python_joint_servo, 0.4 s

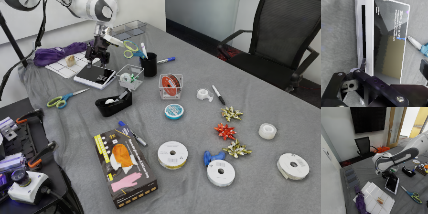R joints 16 60 15 -71 -12 91 -84, 507 246 47, -55 -28 -79, -71 -33 62, 88. Camera 265 -721 615, 40 62 -67, 81 -58 -6
arm.servo_j([0.277, 1.054, 0.258, -1.236, -0.211, 1.591, -1.473])
arm.gripper.move(0.088)

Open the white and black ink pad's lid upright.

arm.servo_j([0.257, 0.977, 0.266, -1.329, -0.195, 1.610, -1.480])
